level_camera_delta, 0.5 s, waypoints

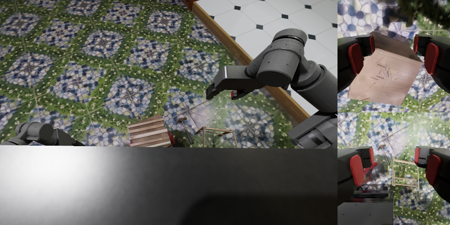R 266 682 420, 0 96 28, 100 0 -1, 106. L -517 1050 178, 11 99 -8, 42 -12 -90, 106. Base. Camera 984, 0 90 43, 100 -1 0

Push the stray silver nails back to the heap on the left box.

R500500500500500500499 L492504499500507500499 B500500500
